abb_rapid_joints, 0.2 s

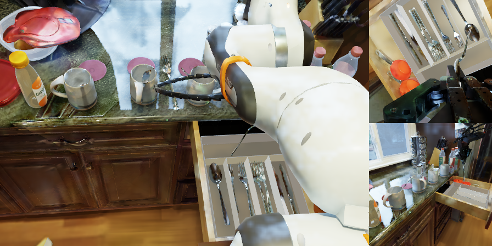R joints -18 -10 19 -125 -7 109 23, 469 -20 385, -14 -17 -97, 32 92 -21, 5. Camera -27 197 1091, 54 -4 -84, 7 -99 9
MoveAbsJ [-17.8,-10.5,19.2,-124.7,-7.1,108.7,22.9], vmax, fine, tool0;
g_MoveTo 5.2;

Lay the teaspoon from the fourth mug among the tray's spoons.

MoveAbsJ [-16.3,-10.6,18.2,-128.5,-5.6,111.1,9.4], vmax, fine, tool0;
g_MoveTo 0.0;
